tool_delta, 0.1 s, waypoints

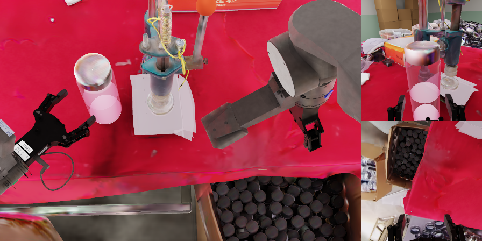R 231 670 245, 25 97 5, -34 4 94, 69. L -148 828 318, 68 5 73, 73 0 -68, 70. Camera 943, 6 94 34, 100 -6 0

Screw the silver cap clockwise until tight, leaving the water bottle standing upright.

done
